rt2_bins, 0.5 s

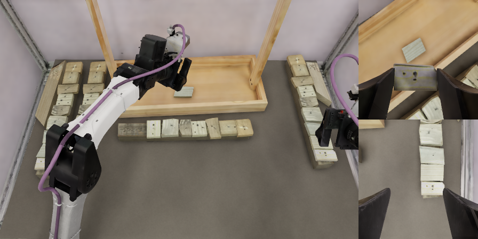R 342 -415 197, 76 0 -64, 0 -100 0, 80. L 553 27 181, 67 -47 -58, -57 -82 0, 65. Camera -20 6 875, 51 1 -86, 1 -100 -1

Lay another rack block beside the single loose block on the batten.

0 128 128 128 128 128 128 24 88 166 116 133 133 60 187
